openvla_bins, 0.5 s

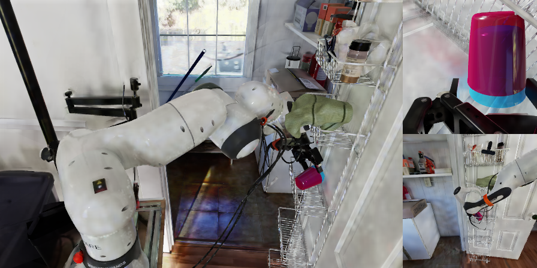R 459 152 1025, 43 90 5, -21 5 98, 82. Camera 669, 1 -84 -54

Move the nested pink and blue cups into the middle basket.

129 136 129 130 126 129 237
